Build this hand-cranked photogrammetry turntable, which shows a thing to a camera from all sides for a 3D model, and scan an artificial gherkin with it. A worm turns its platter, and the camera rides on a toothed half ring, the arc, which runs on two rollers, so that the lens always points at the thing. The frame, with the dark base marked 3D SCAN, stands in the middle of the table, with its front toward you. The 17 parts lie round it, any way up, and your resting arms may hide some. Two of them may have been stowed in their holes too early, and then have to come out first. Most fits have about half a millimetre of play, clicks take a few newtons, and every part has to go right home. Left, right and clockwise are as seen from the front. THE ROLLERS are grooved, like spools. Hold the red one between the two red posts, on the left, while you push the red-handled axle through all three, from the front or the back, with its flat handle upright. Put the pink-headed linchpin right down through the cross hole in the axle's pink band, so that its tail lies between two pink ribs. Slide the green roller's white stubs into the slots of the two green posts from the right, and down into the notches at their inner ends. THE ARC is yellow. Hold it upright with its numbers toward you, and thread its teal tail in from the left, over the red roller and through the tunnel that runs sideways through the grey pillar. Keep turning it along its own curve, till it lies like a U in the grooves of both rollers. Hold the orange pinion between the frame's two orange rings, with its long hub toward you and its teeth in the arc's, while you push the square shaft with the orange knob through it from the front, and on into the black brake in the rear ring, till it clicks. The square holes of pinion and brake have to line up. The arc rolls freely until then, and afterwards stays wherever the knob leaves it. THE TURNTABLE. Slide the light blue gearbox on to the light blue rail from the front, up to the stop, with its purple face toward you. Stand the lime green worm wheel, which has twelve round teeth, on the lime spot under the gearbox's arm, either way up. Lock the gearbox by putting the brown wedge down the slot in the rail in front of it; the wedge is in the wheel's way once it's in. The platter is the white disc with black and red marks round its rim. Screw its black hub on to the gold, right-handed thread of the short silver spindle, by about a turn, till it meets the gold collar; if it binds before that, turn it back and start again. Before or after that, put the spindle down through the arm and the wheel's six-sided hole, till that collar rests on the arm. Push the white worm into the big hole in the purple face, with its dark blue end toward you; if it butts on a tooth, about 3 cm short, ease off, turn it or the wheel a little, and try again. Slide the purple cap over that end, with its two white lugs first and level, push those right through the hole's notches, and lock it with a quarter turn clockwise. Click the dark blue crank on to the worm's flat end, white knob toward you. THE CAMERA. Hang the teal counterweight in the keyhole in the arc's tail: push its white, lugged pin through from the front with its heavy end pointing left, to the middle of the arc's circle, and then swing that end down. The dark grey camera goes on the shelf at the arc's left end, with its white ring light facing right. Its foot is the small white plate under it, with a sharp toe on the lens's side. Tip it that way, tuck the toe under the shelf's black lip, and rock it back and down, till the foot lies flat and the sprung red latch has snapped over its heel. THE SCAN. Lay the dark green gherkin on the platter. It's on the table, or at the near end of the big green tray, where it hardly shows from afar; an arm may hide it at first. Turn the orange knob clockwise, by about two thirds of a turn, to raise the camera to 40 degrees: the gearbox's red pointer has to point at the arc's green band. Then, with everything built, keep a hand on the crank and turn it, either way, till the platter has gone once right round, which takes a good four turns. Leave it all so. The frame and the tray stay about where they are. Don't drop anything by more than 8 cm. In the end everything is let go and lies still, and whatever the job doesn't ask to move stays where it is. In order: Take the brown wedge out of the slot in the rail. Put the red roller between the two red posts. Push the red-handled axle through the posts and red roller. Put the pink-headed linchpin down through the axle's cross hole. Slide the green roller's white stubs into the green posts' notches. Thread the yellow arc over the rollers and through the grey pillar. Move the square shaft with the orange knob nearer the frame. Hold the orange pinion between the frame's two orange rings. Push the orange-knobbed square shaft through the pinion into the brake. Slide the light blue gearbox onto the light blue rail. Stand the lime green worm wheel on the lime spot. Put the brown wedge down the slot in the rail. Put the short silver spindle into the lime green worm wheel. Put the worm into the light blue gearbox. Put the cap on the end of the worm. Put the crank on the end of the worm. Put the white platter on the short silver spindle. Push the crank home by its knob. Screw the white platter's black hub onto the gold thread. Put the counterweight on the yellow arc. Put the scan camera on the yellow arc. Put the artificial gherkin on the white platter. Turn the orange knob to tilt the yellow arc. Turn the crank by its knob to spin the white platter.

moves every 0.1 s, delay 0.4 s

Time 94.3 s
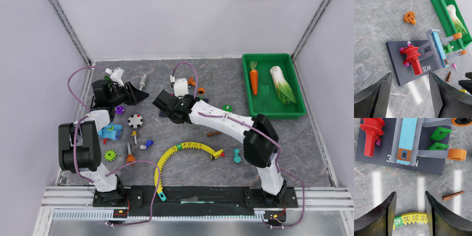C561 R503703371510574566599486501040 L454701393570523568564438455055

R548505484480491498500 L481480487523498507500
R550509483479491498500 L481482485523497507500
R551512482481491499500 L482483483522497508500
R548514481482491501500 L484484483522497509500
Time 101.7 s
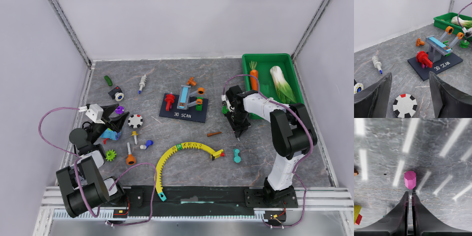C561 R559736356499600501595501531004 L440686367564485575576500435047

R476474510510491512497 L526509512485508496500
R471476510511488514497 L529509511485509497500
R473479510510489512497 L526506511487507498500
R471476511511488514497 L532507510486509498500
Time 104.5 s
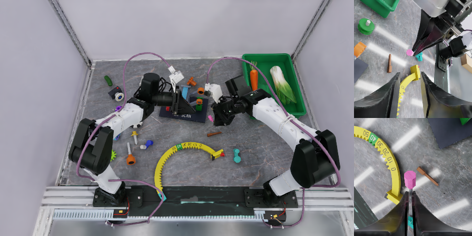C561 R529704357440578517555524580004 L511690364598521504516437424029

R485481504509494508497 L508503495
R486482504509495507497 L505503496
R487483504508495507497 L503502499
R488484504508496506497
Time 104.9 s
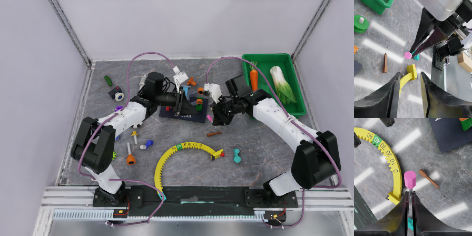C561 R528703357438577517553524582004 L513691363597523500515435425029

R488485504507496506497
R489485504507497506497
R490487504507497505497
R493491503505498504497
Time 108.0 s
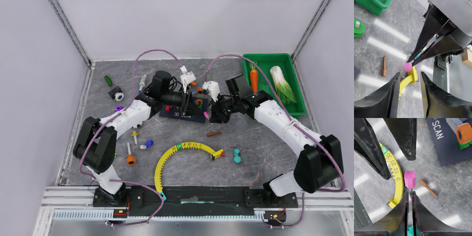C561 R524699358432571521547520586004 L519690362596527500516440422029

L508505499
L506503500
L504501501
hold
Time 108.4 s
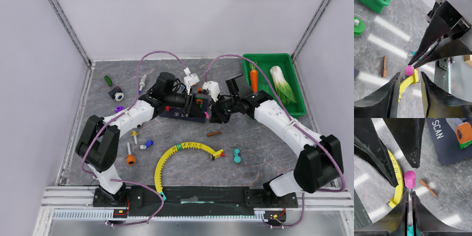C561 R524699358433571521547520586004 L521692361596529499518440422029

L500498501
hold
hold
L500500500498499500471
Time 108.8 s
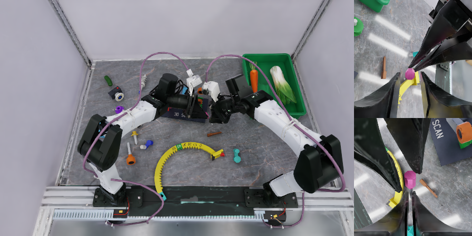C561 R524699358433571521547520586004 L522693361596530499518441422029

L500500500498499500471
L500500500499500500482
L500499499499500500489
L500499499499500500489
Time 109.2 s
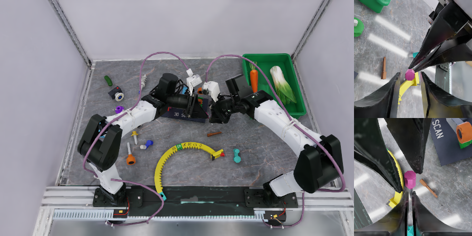C561 R524699358433571521547520586004 L522693361596529500518440422018

L500499499499500500489
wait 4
R500500501500500500514
R500500501500500500514
R500500501500500500512
hold
hold
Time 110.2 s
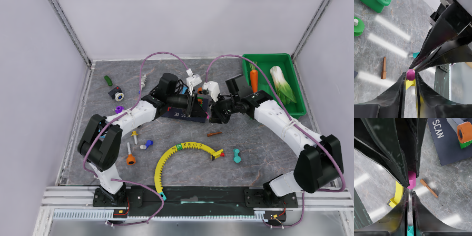C561 R524699358433571520547520586005 L522693361595530500519439423012

hold
hold
hold
hold
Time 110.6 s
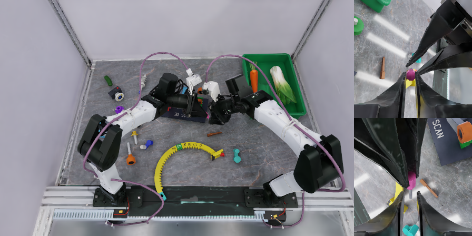C561 R524699358433571520547520586017 L522693361595530500519438424012

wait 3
R506493500
R512488499
R516483497
R518476497
R518470496503499502500
R517467494504499503500
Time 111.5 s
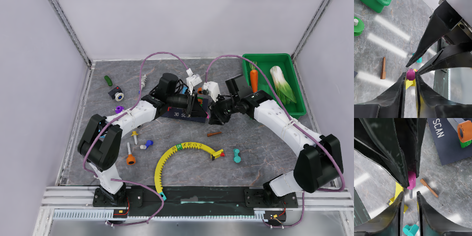C561 R525699357433572519547521585017 L522693361595530500519439423012

R511472494503498503500
R506479495503498503500
R502485496502498503500
R501488498502498503500
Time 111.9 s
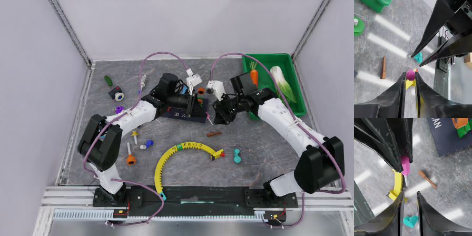C561 R530696357435573519549521584017 L522693361595530500519439423012

R501487499503498503500
R500487500503498503500
R500487500504499503500
R499489500503499502500
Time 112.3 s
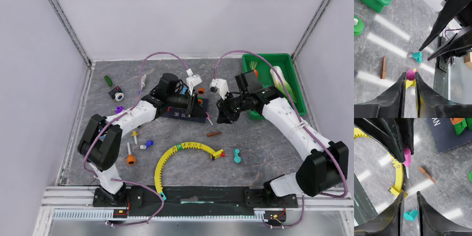C561 R532694356435574519549522584017 L522693361595530500519439423012

R500494500
hold
R500502501
R500503500
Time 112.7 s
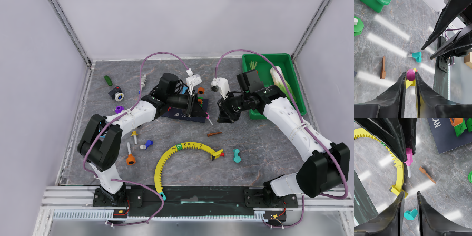C561 R532691355433572520548521585017 L522693361595530500519439423012

R500503500
R500503500
R500503500
R500503500
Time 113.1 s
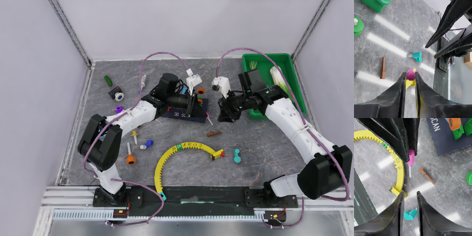C561 R532690356432571520547520586017 L522693361595530500519439423012

R500503500
R500503500
R500503500
R500503500
R500503500
R500503500
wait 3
R502502508502503503500 L500495515501496502490
R504503515504506506500 L499489529502492504490
R505504522507509509500 L499485543503489506490
R503501519506507508500 L499496536502490507490
R503495522509508511500 L493508540499486511490
R503489526512509513500 L488514544498482514490
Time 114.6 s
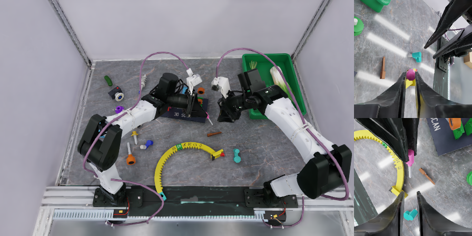C561 R532691357432571521548520585017 L523690362596529500519439423012

R505491524512509513500 L488512544499483513490
R508489526514510515500 L483508548501480515490
R509485529517510516500 L479510548501478517490
R514483529519511518500 L475513549501476519490
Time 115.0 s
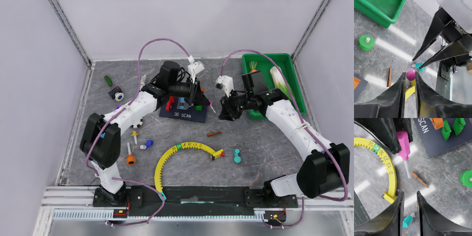C561 R535695362431566530554520581017 L525683371594533509527443422012

R517480530521511519500 L471516548501475520490
R519476526523511519500 L466521544501474520490
R520473523525510518500 L463524541501474521490
R522470518526509517500 L460527538501473521490
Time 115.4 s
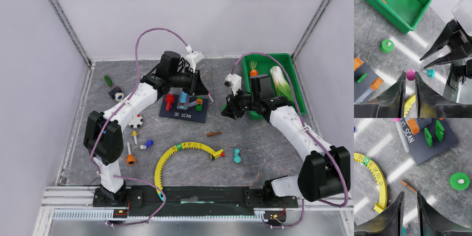C561 R540697369429556543562520576017 L523679382588541525544450426012

R524467513528508516500 L458526537502473521490
R526467506529508515500 L455528536502473521490
R526466499530507514500 L453529535502474521490
R526464490531506512500 L451531534503474521490
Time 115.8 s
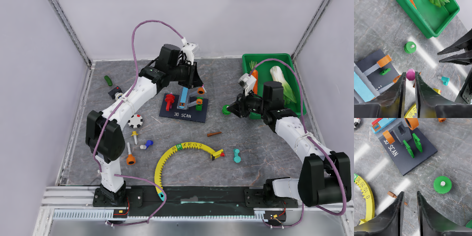C561 R547697374429538559569519570017 L516679391574552542565459436012

R526463483532505511500 L449534533503474521490
R523463474532504508500 L448540530503474520490
R519465469531503506500 L448546527501475520490
R512467471527502503500 L454546522500479517490
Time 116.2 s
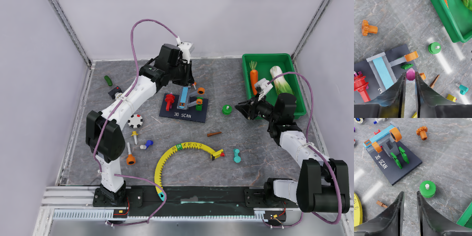C561 R557696374433517572574516565017 L507684397555561557582473450012

R505471481521500501500 L460539522501482514490
R501476490515500500500 L466534520502485511490
R500482495510500500500 L470532519502486510490
R501490496506501500500 L473531518502488509490
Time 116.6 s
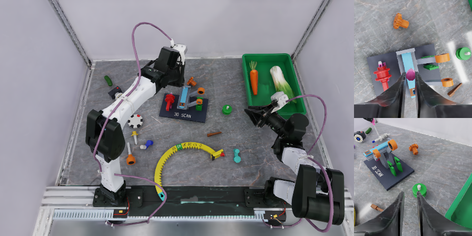C561 R564692366437495578577508563017 L496692402534567566593487465012

R501494496504501500500 L475528516501489508490
R502495497503501500500 L477525515501490507490
R502496497 L479522514501491506490
R502496499 L482522512501492505490
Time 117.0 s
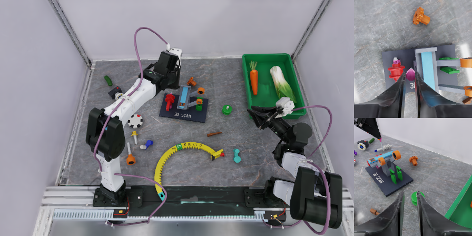C561 R564687365436487576576501564017 L490697404524569568596494473012

L484524511501493504490
L485525510501494504490
L486525510501494504490
L486521511501494504490
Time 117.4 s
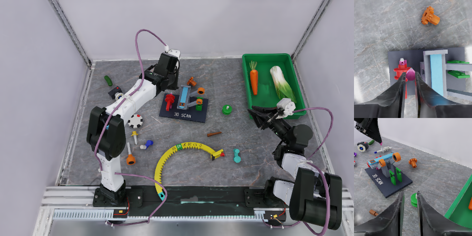C561 R564686364437485576577499564017 L488699405520569569597496476012

L487518511501494504490
L487517510501494504490
L486517510501494504490
L486516510500494504490
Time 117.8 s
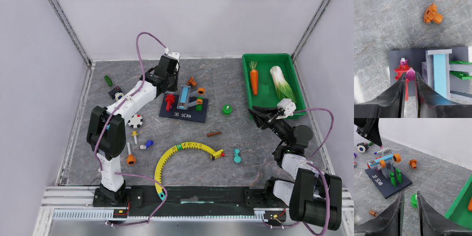C561 R564686364437485576577499564017 L488702405519569569597497476012

L486517509500494504490
L488515507500495503490
L491510504500497502490
L496502503
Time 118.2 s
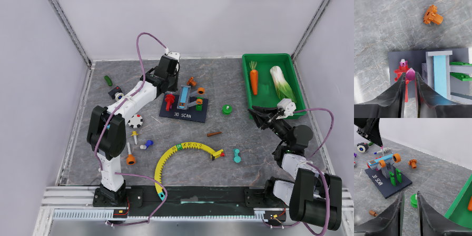C561 R564686364437485576577499564017 L488703406519569570597497477012

L500497502
hold
hold
hold
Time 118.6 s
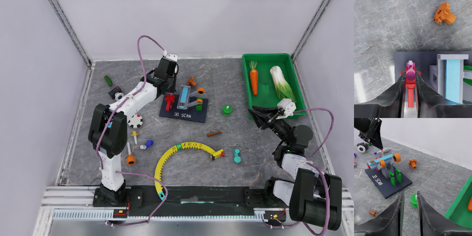C561 R564686364437485576577499564017 L484707407513570570598500481012

hold
hold
hold
hold
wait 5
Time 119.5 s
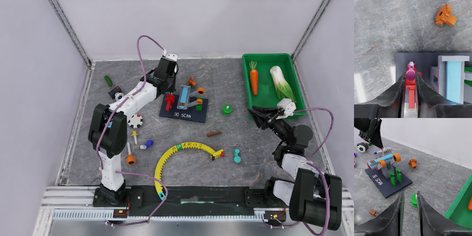C561 R564686364437485576577499564017 L484707408513569571598500482012

L501500500
L501502500
L500504500
L500505500
L500505500
L500505500
L500505500
L500505500
L500504500
L500504500
L499504499
L499504499
L499503499
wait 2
L499501500
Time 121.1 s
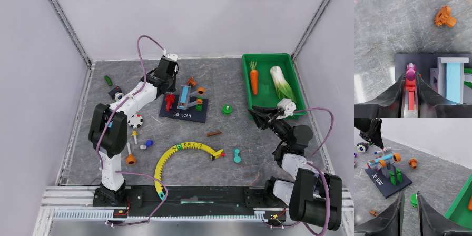C561 R564686364437485576577499564017 L484707408513569571598500481012

L499502500
L499503500
L499503500
L499503500
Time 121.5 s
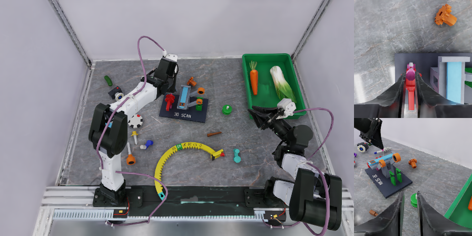C561 R564686364437485576577499564017 L485708408514569571598500481011

L499503500
L499502500
hold
hold
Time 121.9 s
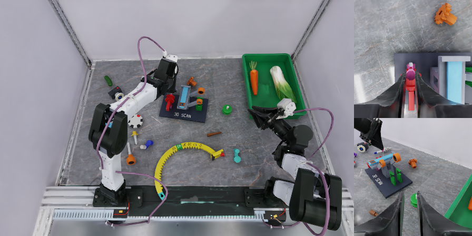C561 R564686364437485576577499564017 L485709408514569571598500481012

hold
L500502500
L500503500
L500504500
L499504500
L499505500
L500505500
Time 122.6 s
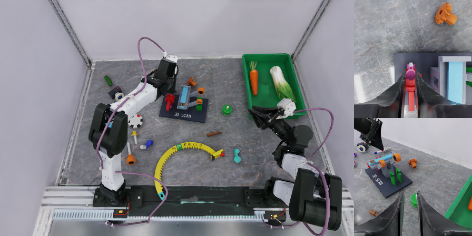C561 R564686364437485576577499564017 L485709408514569571598500481012

L500506500
L500506500
L500506500
L500507500
